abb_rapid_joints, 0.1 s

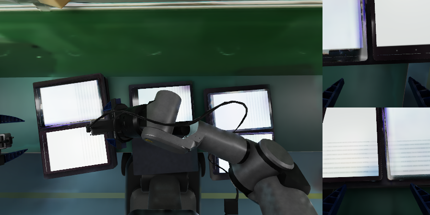R joints -45 -14 52 -92 122 -62 55, 265 192 131, -8 69 -71, 99 13 0, 99. L joints 15 95 -12 -84 -61 -58 19, 227 503 134, 4 -28 -96, -99 -13 0, 99. Camera 300 -1 734, 4 1 -100, -1 -100 -1
T_ROB_R: MoveAbsJ [-45.2,-13.7,52.4,-91.8,121.5,-62.3,55.1], vmax, fine, tool0;
T_ROB_R: g_MoveTo 99.3;
T_ROB_L: MoveAbsJ [15.3,94.9,-12.3,-83.8,-61.0,-58.3,18.6], vmax, fine, tool0;
T_ROB_L: g_MoveTo 99.0;

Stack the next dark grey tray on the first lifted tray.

T_ROB_R: MoveAbsJ [-45.0,-13.3,52.7,-89.9,121.2,-61.0,53.7], vmax, fine, tool0;
T_ROB_R: g_MoveTo 99.6;
T_ROB_L: MoveAbsJ [13.8,93.7,-13.6,-83.8,-62.9,-57.8,17.2], vmax, fine, tool0;
T_ROB_L: g_MoveTo 100.2;
